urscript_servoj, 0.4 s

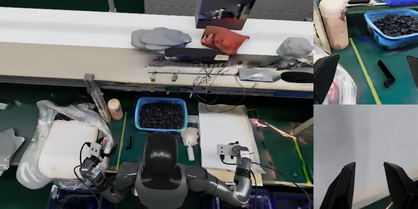R joints 21 -65 -31 -1 -18 -18 63, 196 -372 87, 39 -3 -92, 92 3 39, 34. L joints 10 18 77 -41 -16 51 -84, 160 270 159, 89 -38 -26, -38 -92 7, 82. Camera -145 21 1074, 51 2 -86, 7 -100 2
servoj([0.3646, -1.1403, -0.5387, -0.0186, -0.3076, -0.3148, 1.0952]) # right
rq_move(149) # right
servoj([0.1737, 0.3129, 1.3399, -0.7152, -0.2808, 0.8872, -1.4711]) # left
rq_move(0) # left

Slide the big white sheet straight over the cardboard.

servoj([0.5003, -1.1777, -0.5833, 0.0725, -0.2449, -0.4253, 1.2227]) # right
rq_move(150) # right
